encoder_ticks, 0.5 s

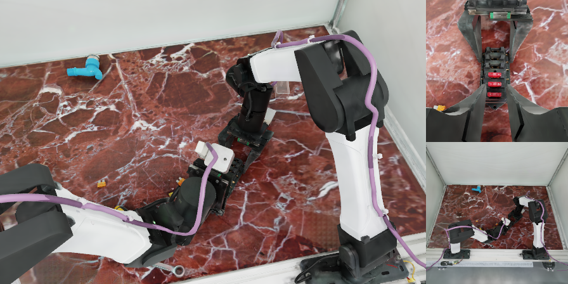R joints 16 125 83 -60 -18 54, 291 -137 10, -28 23 -93, 63 77 0, 53. L joints -71 107 40 46 -30 -11, 223 -86 68, 74 -59 -31, -62 -78 -1, 26. Camera -118 -3 724, 55 -11 -83, -19 -98 0
2235,3474,2997,1364,1846,2661,53,1241,3266,2500,2573,1701,1926,26

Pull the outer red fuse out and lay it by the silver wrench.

2240,3500,2982,1412,1906,2660,11,1246,3306,2484,2595,1707,1923,25
